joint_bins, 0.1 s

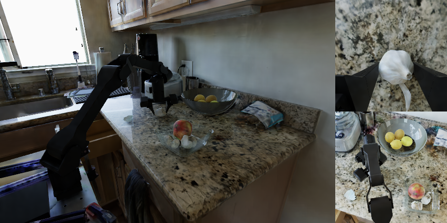R joints 26 142 126 -61 -7 -35, 469 251 23, 14 20 -97, 88 -47 3, 56. Camera 17 -476 360, 53 77 -36, 82 -58 -3

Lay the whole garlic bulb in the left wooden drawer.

128 123 125 127 128 128 150
